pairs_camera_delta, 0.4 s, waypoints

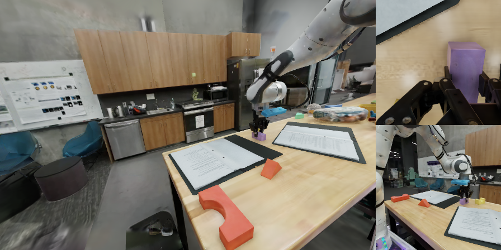R 442 61 802, 11 95 29, -94 20 -28, 31. Camera 369, -10 -95 -30

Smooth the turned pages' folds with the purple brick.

position x=+2 y=+1 z=+0 rotation rx=+0.3 ry=-1.2 rz=+0.5 grip=-31
